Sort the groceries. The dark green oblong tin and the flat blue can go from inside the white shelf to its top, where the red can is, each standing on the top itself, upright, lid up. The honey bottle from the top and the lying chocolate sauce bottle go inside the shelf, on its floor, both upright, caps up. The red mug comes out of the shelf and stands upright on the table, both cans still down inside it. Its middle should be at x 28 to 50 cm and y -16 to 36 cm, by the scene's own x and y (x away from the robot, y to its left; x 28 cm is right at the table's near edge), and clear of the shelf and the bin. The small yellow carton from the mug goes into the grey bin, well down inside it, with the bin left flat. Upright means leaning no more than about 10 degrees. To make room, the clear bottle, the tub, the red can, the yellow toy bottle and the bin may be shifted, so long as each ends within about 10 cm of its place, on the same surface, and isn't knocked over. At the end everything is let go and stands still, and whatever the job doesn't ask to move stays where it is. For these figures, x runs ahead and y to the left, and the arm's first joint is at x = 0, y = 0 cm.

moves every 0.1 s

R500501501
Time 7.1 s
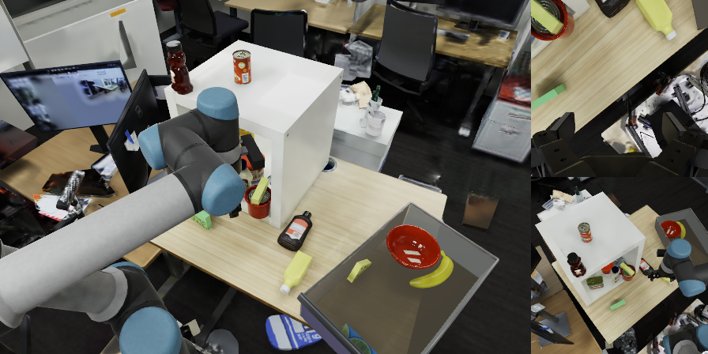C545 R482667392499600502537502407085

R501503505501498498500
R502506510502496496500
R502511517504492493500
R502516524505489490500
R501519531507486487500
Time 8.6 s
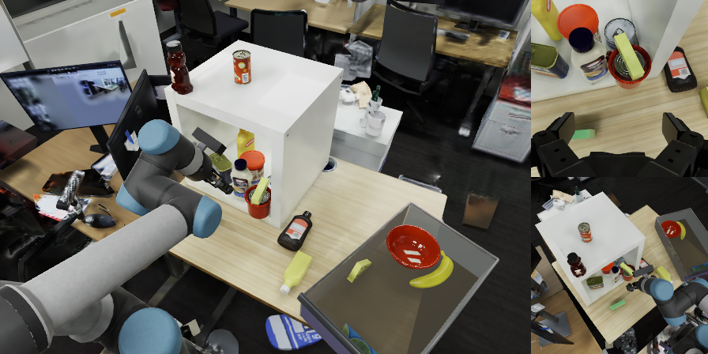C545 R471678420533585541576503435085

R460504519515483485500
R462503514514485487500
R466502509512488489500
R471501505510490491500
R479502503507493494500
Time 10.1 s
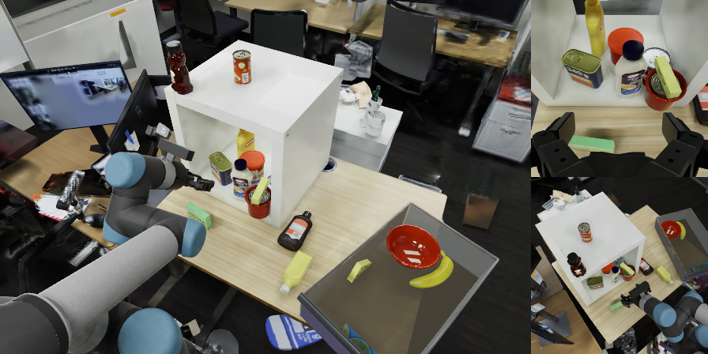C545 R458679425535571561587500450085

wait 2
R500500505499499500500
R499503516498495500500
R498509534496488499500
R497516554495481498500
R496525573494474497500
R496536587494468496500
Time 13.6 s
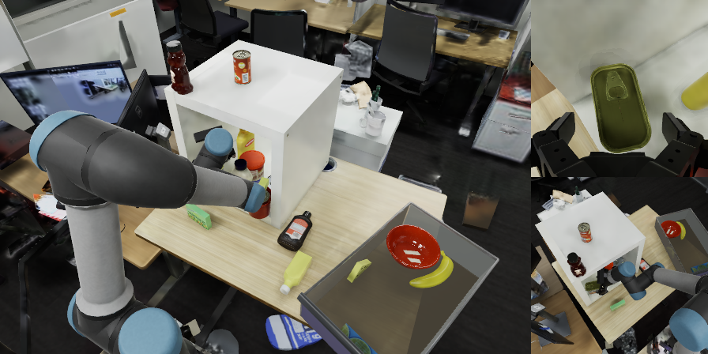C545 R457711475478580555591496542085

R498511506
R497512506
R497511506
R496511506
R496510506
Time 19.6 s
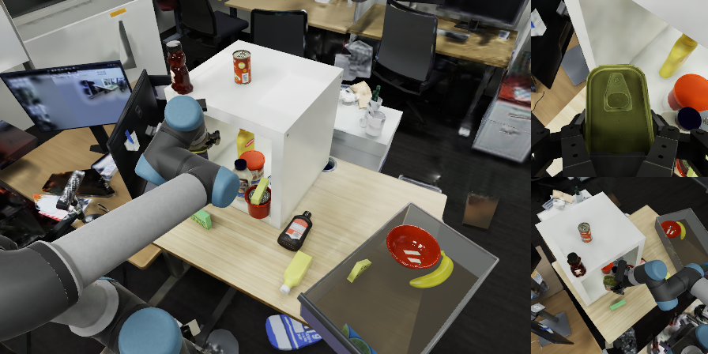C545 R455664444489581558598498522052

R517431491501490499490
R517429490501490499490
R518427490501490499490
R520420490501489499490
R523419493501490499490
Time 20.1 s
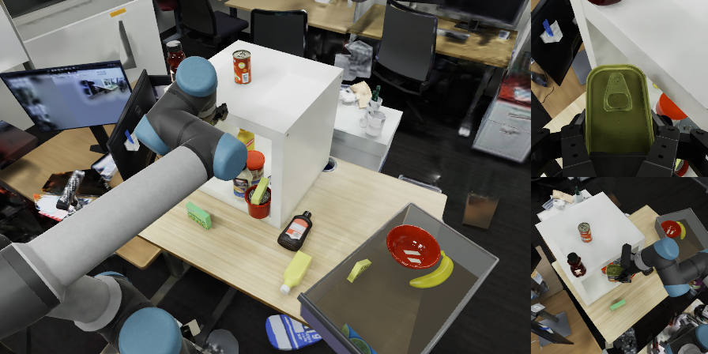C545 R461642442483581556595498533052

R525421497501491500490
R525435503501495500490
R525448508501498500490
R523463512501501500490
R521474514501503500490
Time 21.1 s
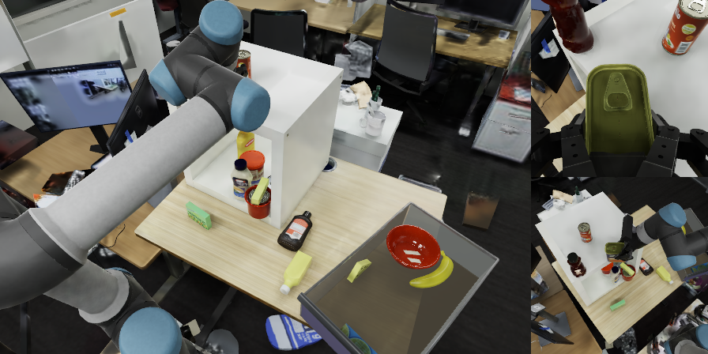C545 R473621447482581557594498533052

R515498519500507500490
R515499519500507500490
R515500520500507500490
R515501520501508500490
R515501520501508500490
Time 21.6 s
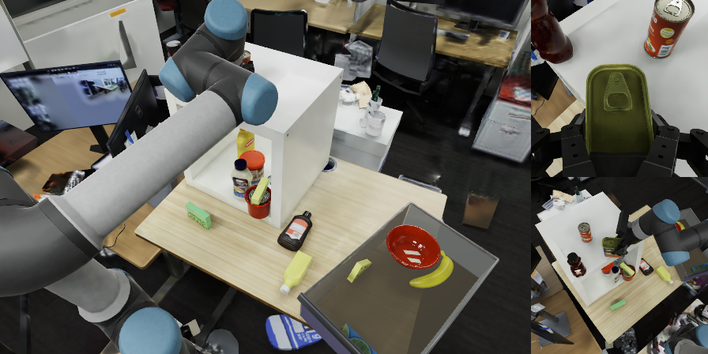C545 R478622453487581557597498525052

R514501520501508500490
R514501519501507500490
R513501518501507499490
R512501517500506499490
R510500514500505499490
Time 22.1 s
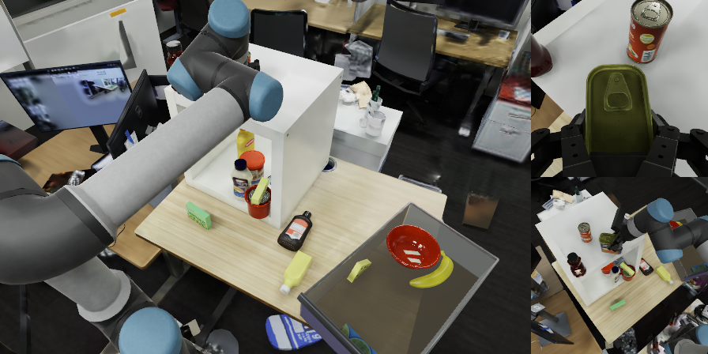C545 R481623458491581558598498518052

R509500513500505500490
R508499512501504500490
R508499511501504500490
R507499510501504500490
R507500509501504500490
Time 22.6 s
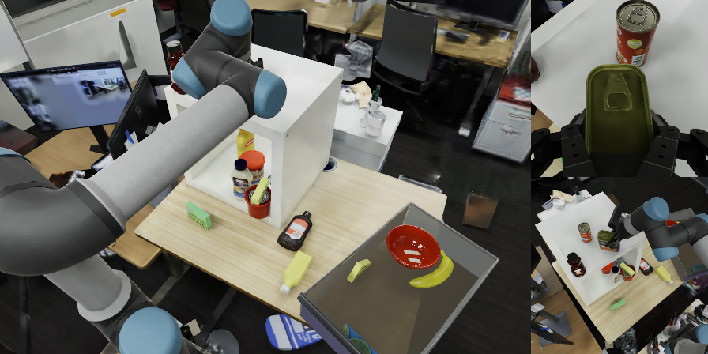C545 R484624462494581559599498513052

R506500508501503500490
R505500508
R505500507500502499490
R504500506
R504500506500502499490
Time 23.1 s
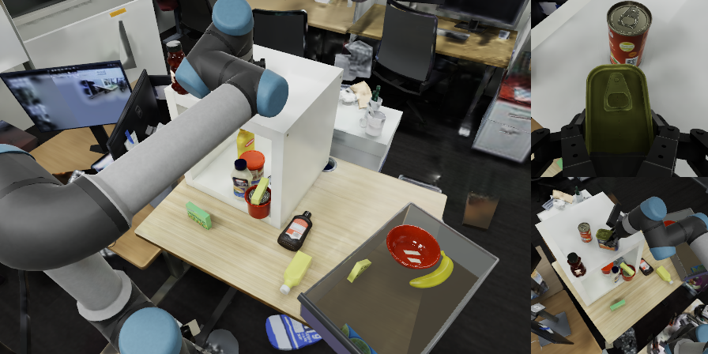C545 R486625464495581559599498510052

R503499505
R502500504
R501500503
R501501502
R501501502
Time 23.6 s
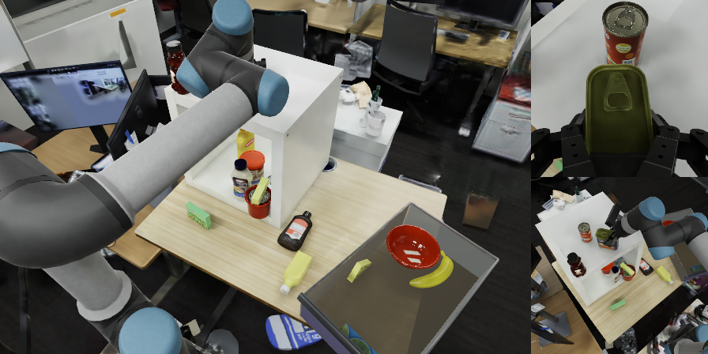C545 R486625465496581559600498509052

R501502501
R500503501
R500504501
R500504501
R500504501
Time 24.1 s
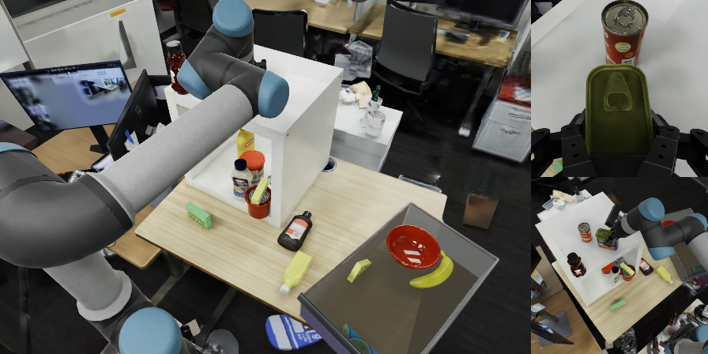C545 R486626466497581559600498509052

R500504501501501500490
R500504501
R500503501
hold
hold
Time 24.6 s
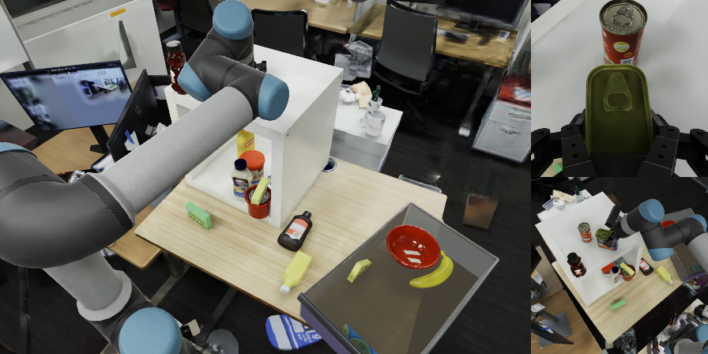C545 R487627466497580559600498508052

hold
hold
hold
R499501499500500500524
R499501499499500500524
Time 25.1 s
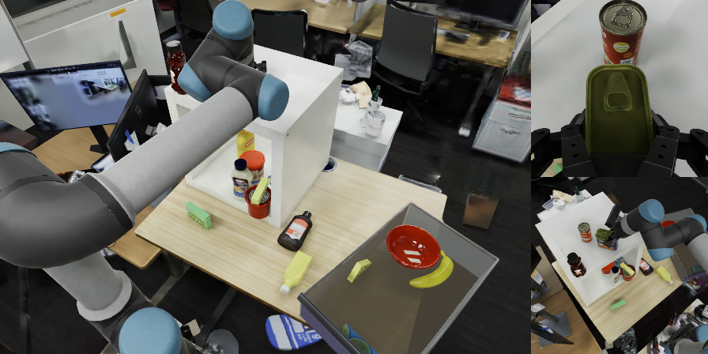C545 R487627466497580560600498508052

R499500499499500500524
R499500499499500500524
R500495494500500501519
R500491489
R501483480
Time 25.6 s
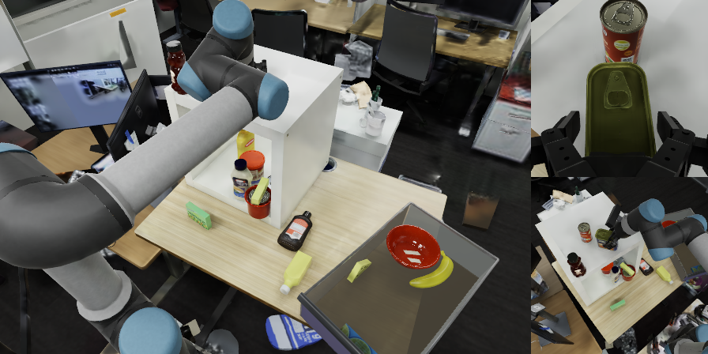C545 R486626465497581559600498508076

R501476472
R500467463501501499500
R498461457
R489460468504507498500
R480460480506512498500
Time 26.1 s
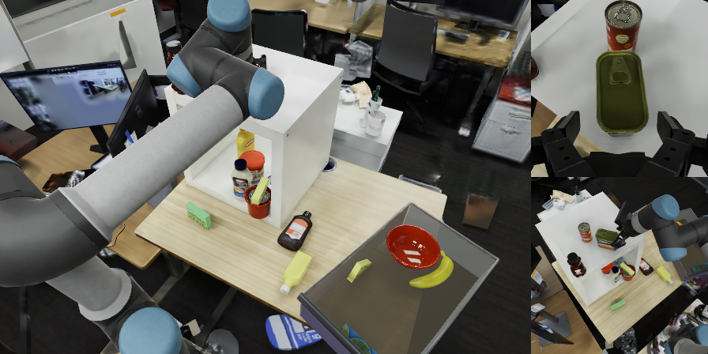C545 R487619456497581559600498507076

R476466492508515498500
R475472500508515498500
R481480502506512498500
R487487501504508499500
R492493500503504499500
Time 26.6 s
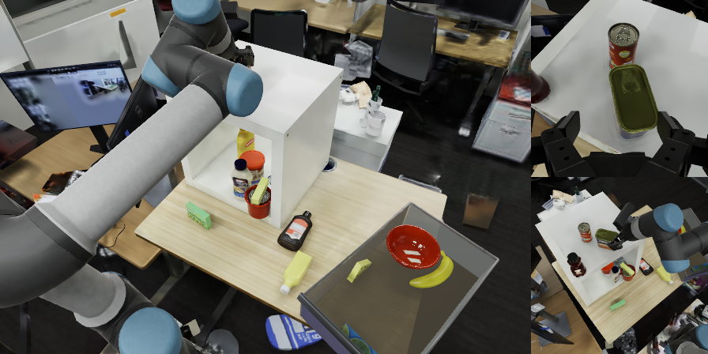C545 R480610455508576564600496492076

R496496500
R497498499
R498498499
hold
hold
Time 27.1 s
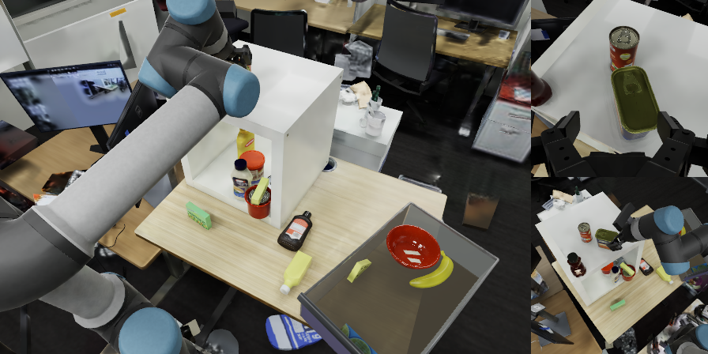C545 R479609454509575565600496491076

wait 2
R494504504499501500500
R476511513499503500500
R451521524500506499500
R425529533501509499500
R405532536504510498500
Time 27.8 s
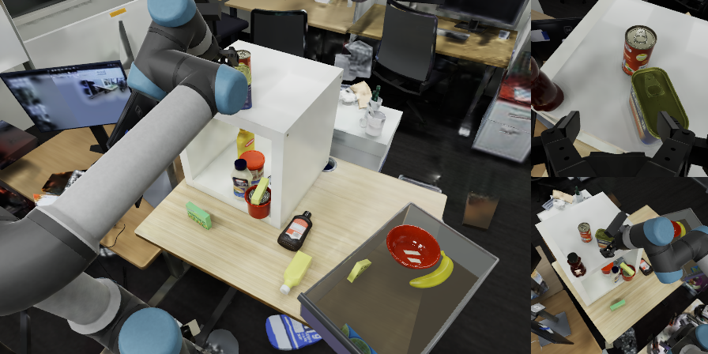C545 R469613459512575565599495487076

R399531532506511499500
R412525524507509499500
R438517516505506500500
R462511509503504500500
R480507505
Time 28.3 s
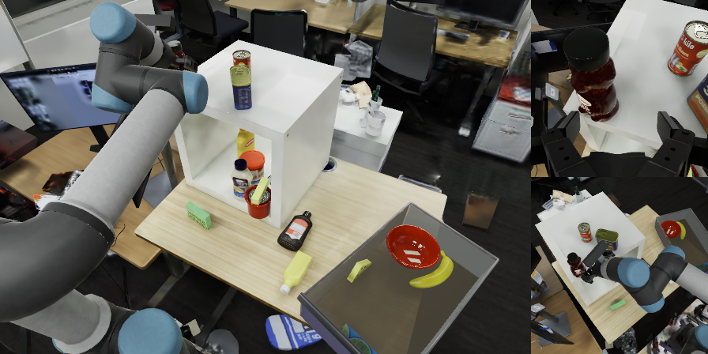C545 R447619465518571568598495479076

R491505503
R496504502
R499503502
R500503502
R500502501
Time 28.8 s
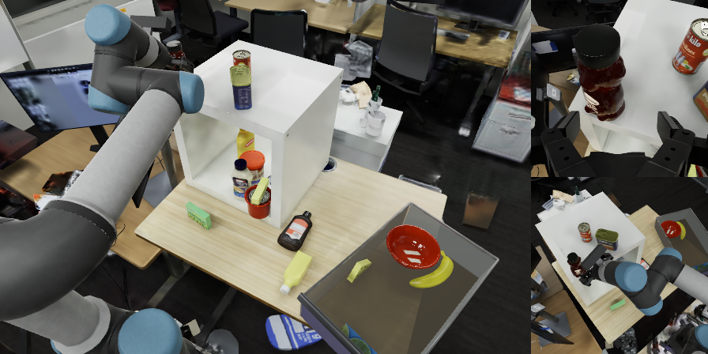C545 R444620465519571568597495478076

hold
hold
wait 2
R497500503504507499500
R493502506507514498500
R489503510510520497500
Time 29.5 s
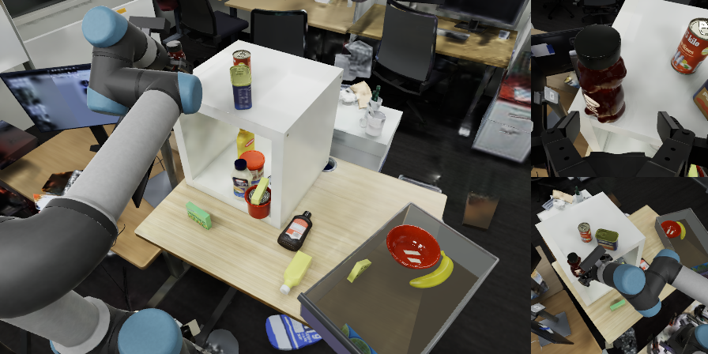C545 R444620466521570568597495475076

R486504512512524497500
R484505513514527496500
R483505513514528496500
R484506513514527496500
R486507514513526496500
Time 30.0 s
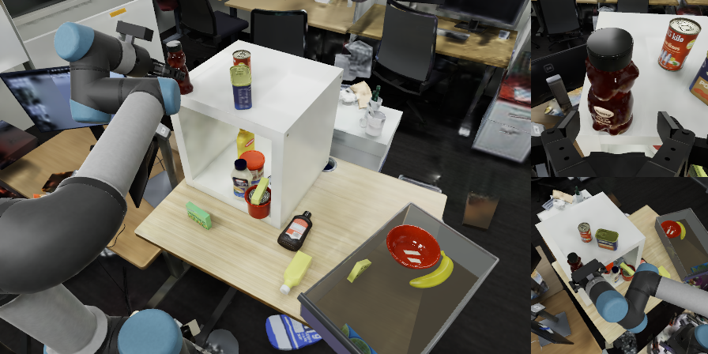C545 R439622470544559567585497448076

R489504511510519497500
R495504511507514498500
R501504511505508499500
R504504511503505500500
R506504511502503500500
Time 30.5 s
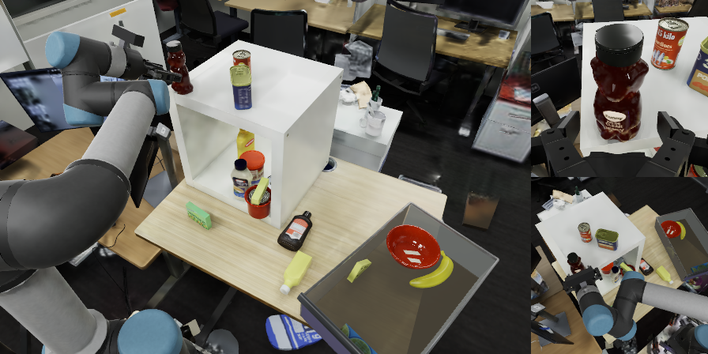C545 R438624473554554564577499436076

R507503510
R508503510
R508503509
R508503508
R508502508
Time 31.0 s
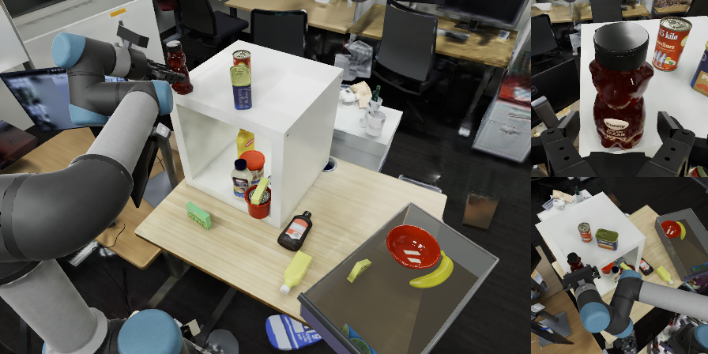C545 R440626476555553564576499435076

R507502507
R507501507
R506501506
R506501505
R505501505
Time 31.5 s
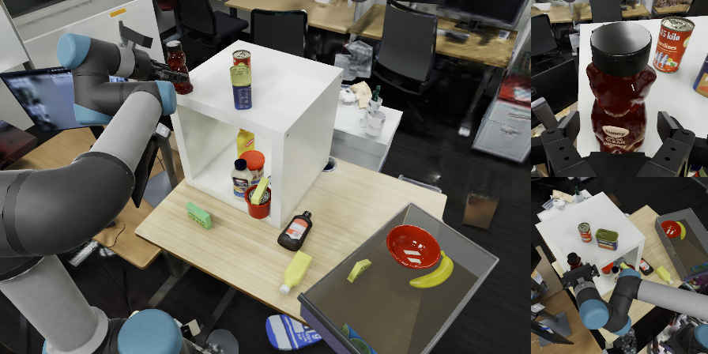C545 R441627478555553564576500435076

R505500505
R504500504
R504500504
R504500504
R504500504
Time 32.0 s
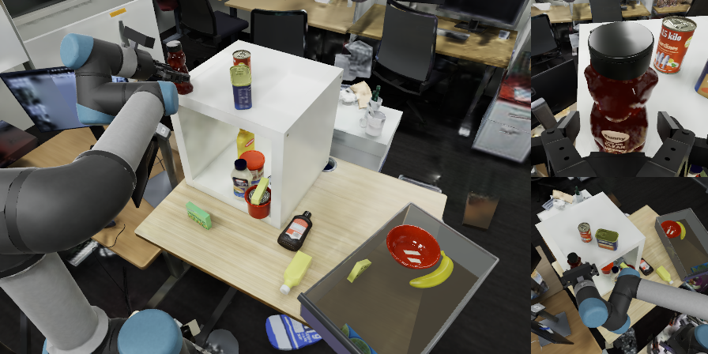C545 R442627479555553564576500435076

R504500504
R504500504
R504500503
R504500503
R504500503
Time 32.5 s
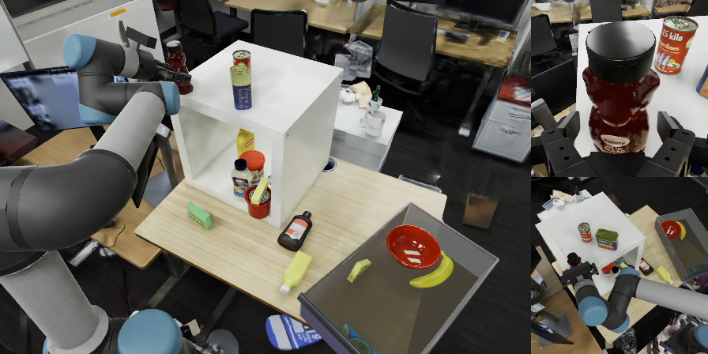C545 R443628480555553564576500435076

R504500504
R503499503
R502499502
R502498502
R501498501
R501498501
R501498501
hold
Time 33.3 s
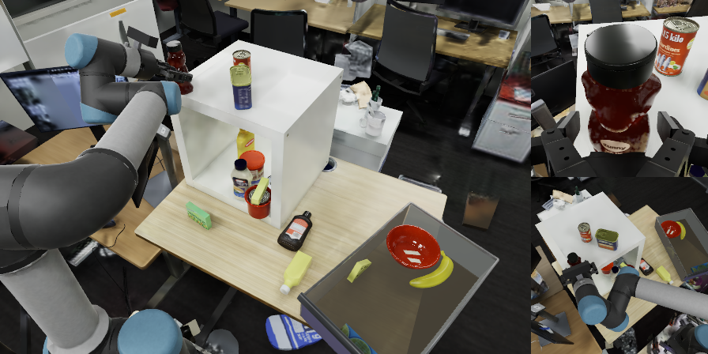C545 R444628480555553564576500435076

hold
hold
hold
hold
R500501500500500500460
R500500500500500500460
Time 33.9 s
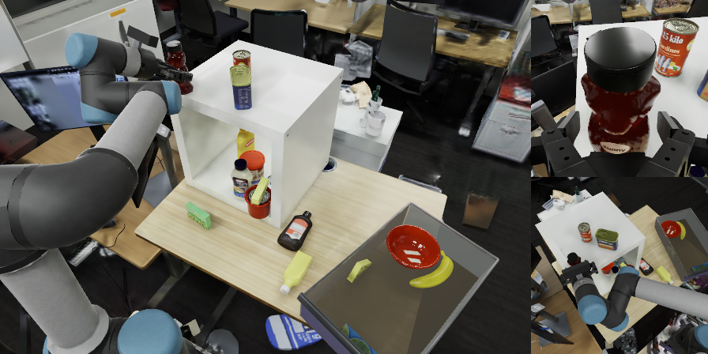C545 R444627481555553564576500435076

R500501500500500500460
hold
R500501500500500500460
R500501499500500500460
R500501499500500500460
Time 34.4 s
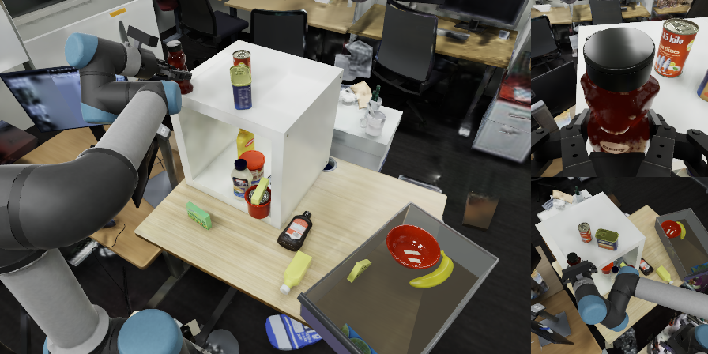C545 R444627481555553564576500435052

R500501499500500500460
R499494496500498500490
R498488493500496500490
R493479482500489500490
R489472471500482500490
R485466462500477500490
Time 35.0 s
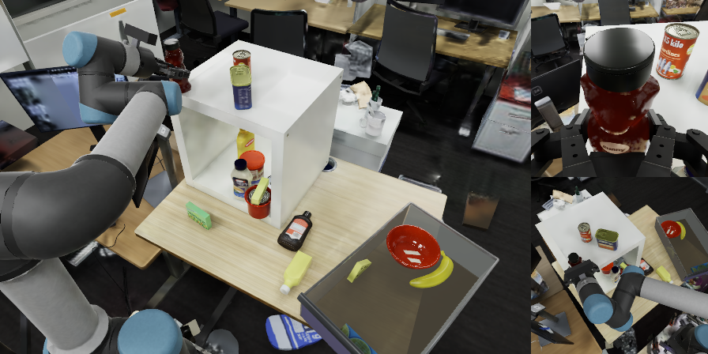C545 R442624477550553568581500441052

R482463456500473500490
R483465458501475500490
R484469461501477500490
R489477471501484500490
R493484481501490500490
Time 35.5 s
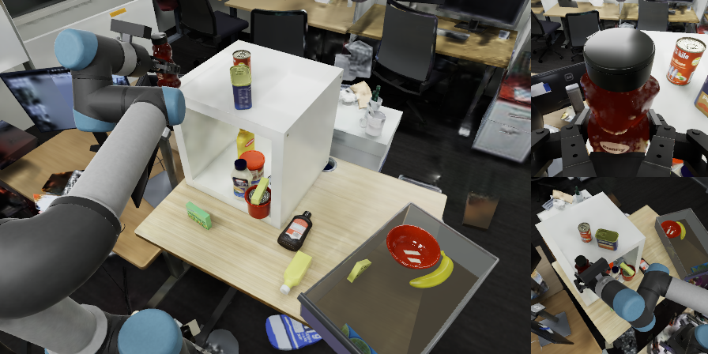C545 R438615466532554578593500462052

R496490488501494500490
R498493493
R499495496
R500496497
R500497498
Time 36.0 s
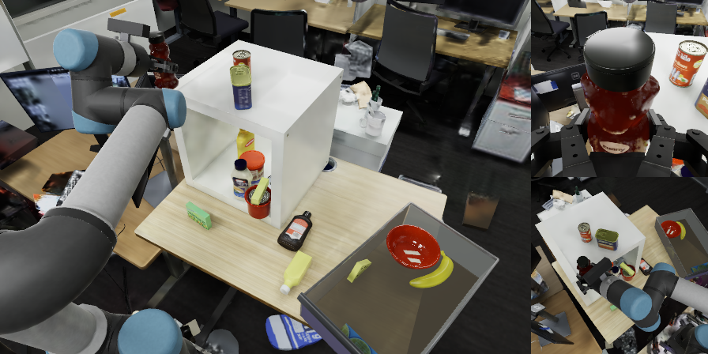C545 R438614464529553580594500466052

R500498499
hold
hold
R502508500500501500490
R506528498500502500490
R512556494500504500490
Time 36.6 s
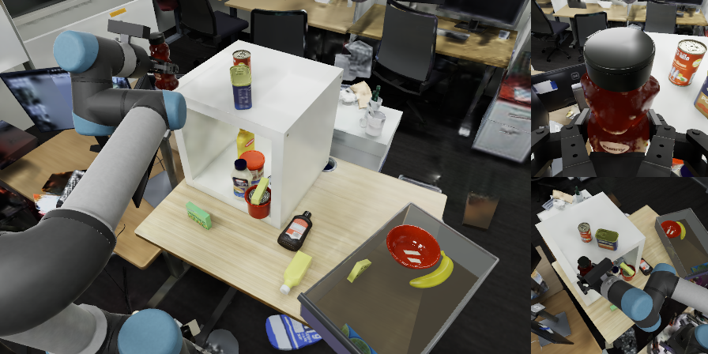C545 R438616464529553580594500466052

R518586486500506500490
R522610475500507500490
R524623463500508500490
R518598467500507500490
R517594460500507500490
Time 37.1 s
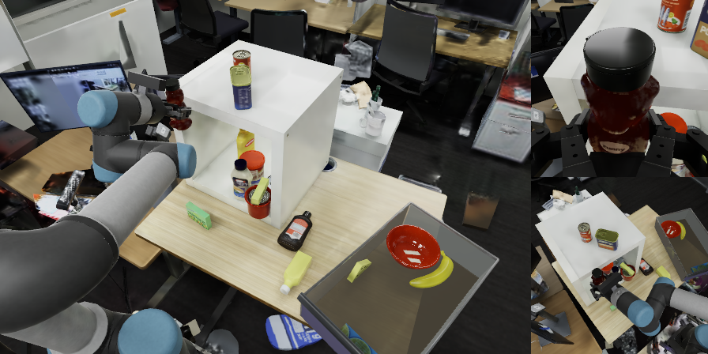C545 R444645457534553578591500459052

R514582459499506500490
R511567464499505500490
R508548473499503500490
R504530483
R502516491
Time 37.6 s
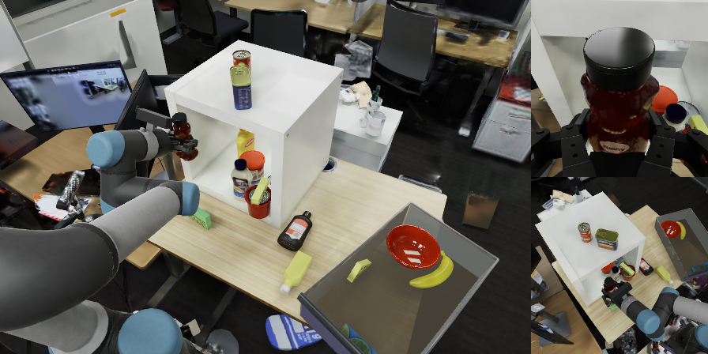C545 R447663447538553576590500456052

R501508496
R501504499
R501503500
hold
hold
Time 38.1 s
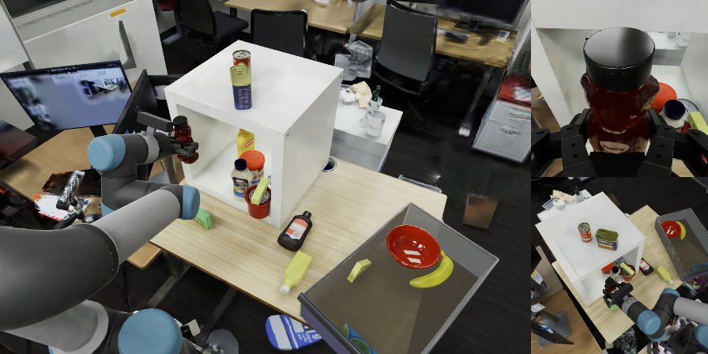C545 R447664446538553576589500455052

R500504505
R501514516499496500490
R502530531499492500490
R505548547498487501490
R507567560498482501490
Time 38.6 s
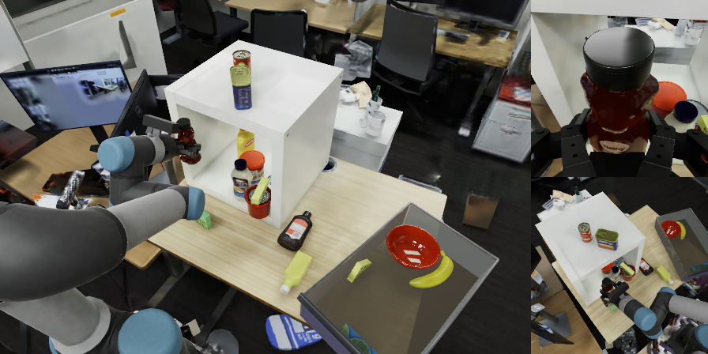C545 R448671453533555577592500460052

R510583567498479501490
R512595566499476501490
R513601560501475500490
R512602549502475500490
R511595537503477500490
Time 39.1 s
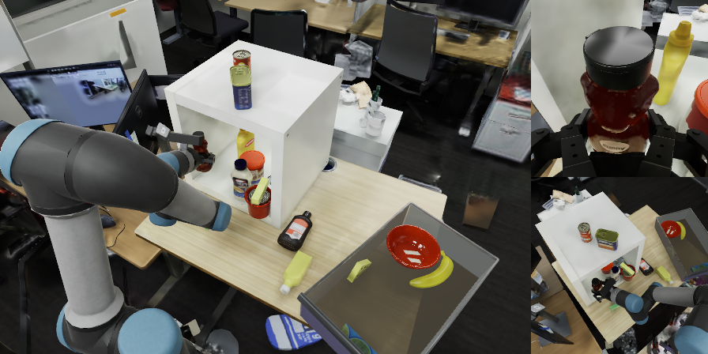C545 R450696470516556581598500481052

R509581525503480500490
R506561516503485499490
R504539509502490499490
R502522505502494500490
R501511503501497500490
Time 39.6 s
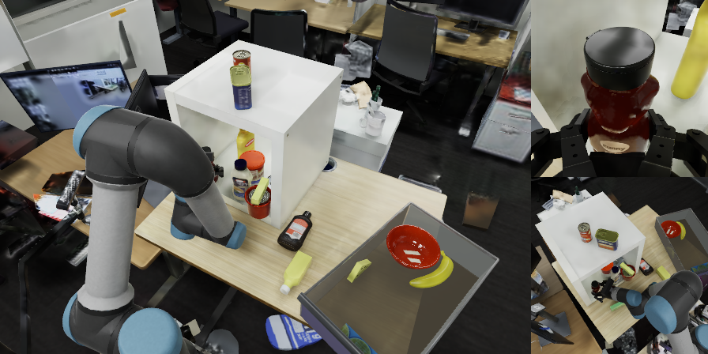C545 R452717476502554584600500498052

R500504503
R500501502
R500500502
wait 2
R500500503500498500490
R499500505
R499500506500496500490
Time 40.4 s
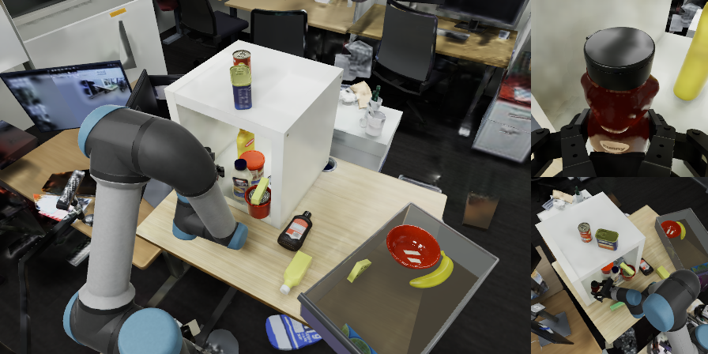C545 R452718477500553585600500500052

R499501507500496500490
R499502507500496500490
R499503506500496500490
R499504505500496500490
R499504504500497500490
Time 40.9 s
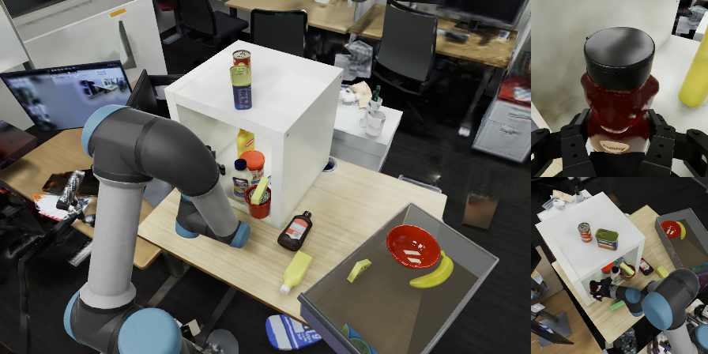C545 R452718479496553585600500504052

R499504504
R499504503499498500490
R499503503
R500504502
R500504501
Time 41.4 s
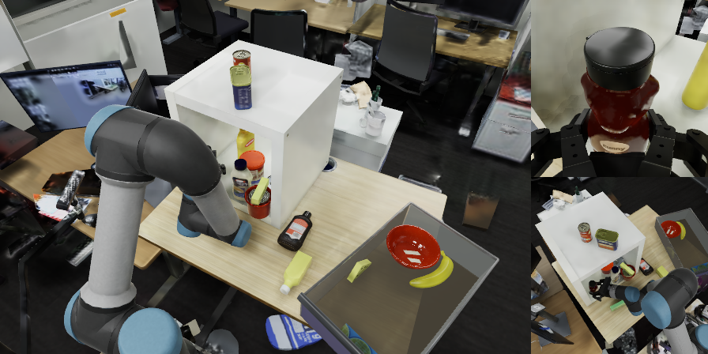C545 R452719480495553585600500506052

R500504500
R500505500
R500505500
R500505500
R500504500
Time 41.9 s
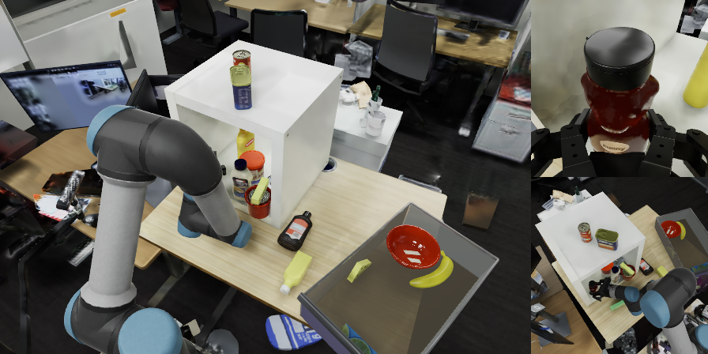C545 R452720481495553584600500506052

R500504500500499500490
R500504500
R500503500
hold
R500502499
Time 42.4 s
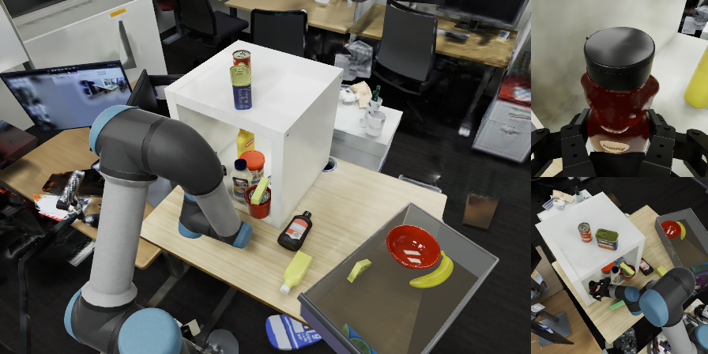C545 R452721481494553585600500507052

R500502499
R500502499
R500502499
R500502499
R500502499
R500501499500500500518
R500501499500500500518
R500500499500500500518
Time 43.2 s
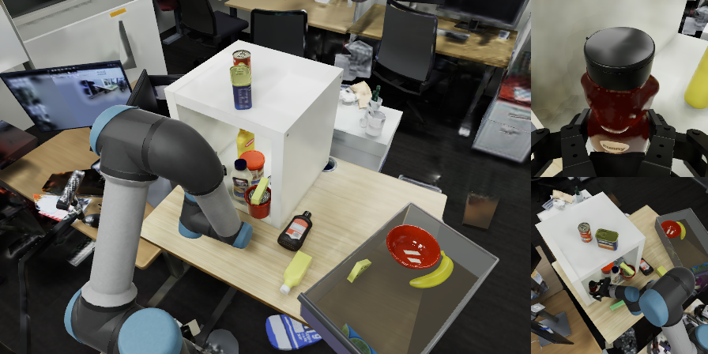C545 R452721481494553585600500508054

R500500499499500500518
R500495492499500500514
R500490485
R501480472
R501471461
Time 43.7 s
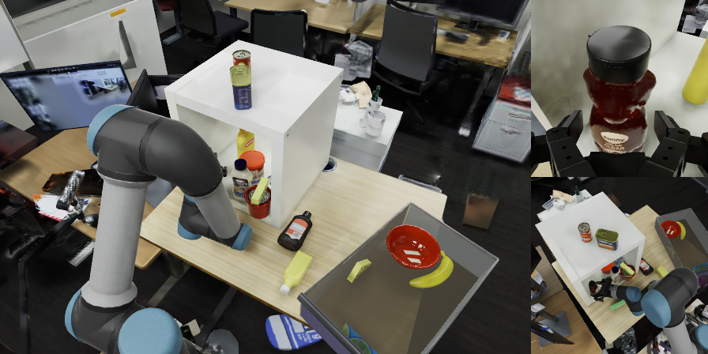C545 R452719478494554584600500508070

R496463453500505500500
R490458447500510500500
R498455448499517501500
R507454451499522501500
R525453453498527501500
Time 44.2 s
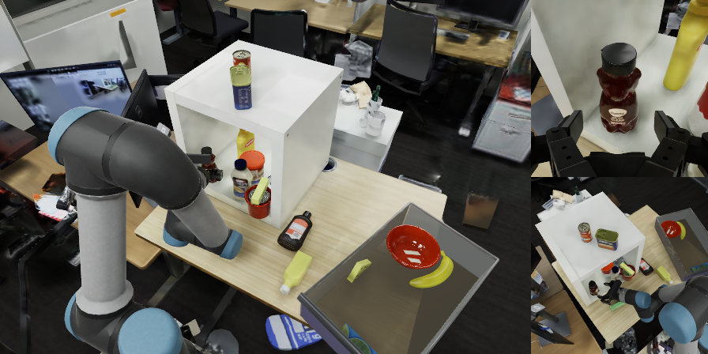C545 R453708463504555584600500495070

R539451455498529501500
R546453458498529500500
R549454461498528500500
R544461466499523500500
R538467472499520500500
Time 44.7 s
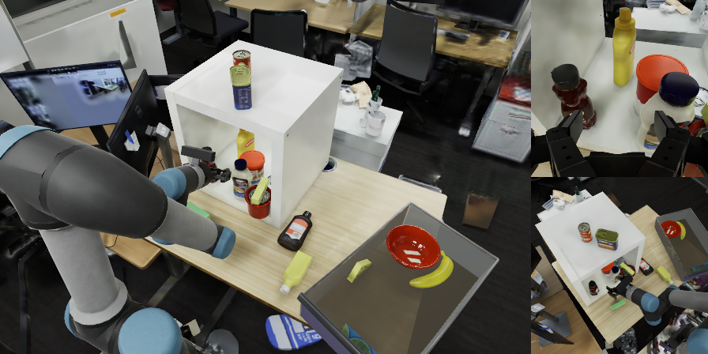C545 R466695452527557578595500467070

R526477480500513500500
R516485487500509500500
R508491492500505500500
R503495496
R501496497
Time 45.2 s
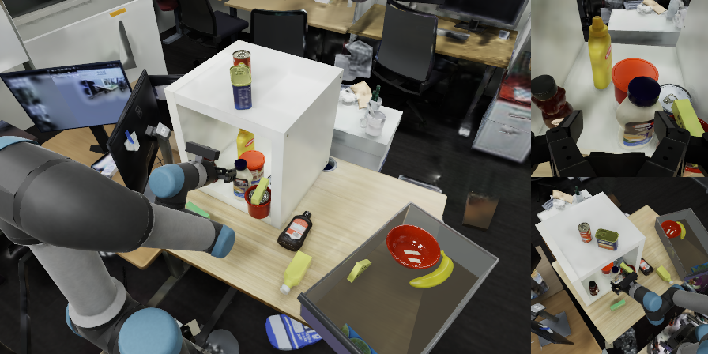C545 R471691448534557575591500459070

R500497498
R500497499
hold
hold
hold
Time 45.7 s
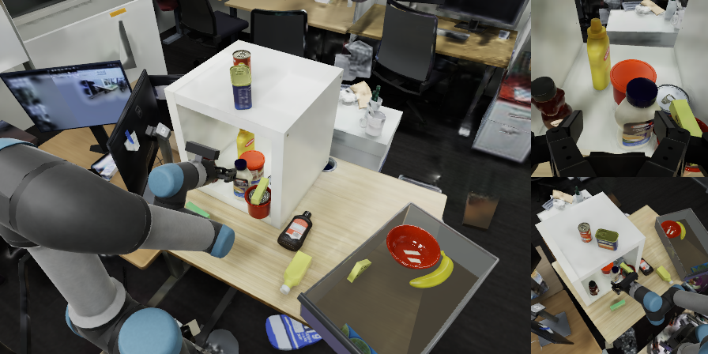C545 R471690448534557575591500458070

hold
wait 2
R505503502500501500490
R511504504500503500490
R516506505500505500490
R520506506500506500490
